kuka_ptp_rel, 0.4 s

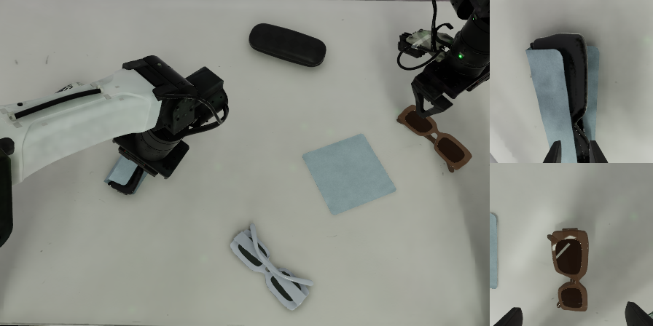R joints 9 129 115 -77 0 -28, 431 -335 101, -1 0 -100, 60 -80 -1, 79. L joints -43 132 104 -71 -24 -16, 345 172 49, 18 39 -90, -44 -79 -43, 22. Camera 2 -2 712, 45 0 -89, 0 -100 0

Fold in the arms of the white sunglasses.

R: GRIP(79.6)
L: PTP_REL {A1 -3.60, A2 -2.53, A3 -0.34, A4 -0.29, A5 1.86, A6 9.31}
L: GRIP(22.8)
